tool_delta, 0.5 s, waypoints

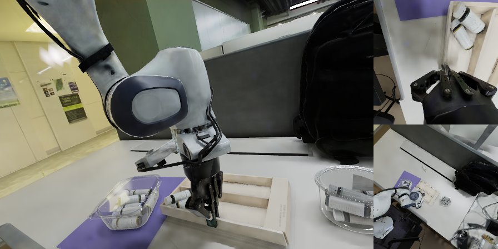R -11 298 326, -2 100 -3, 51 4 86, 5. Camera 341, -6 24 97, 97 22 0

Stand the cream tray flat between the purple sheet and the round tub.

R496518519496500499495
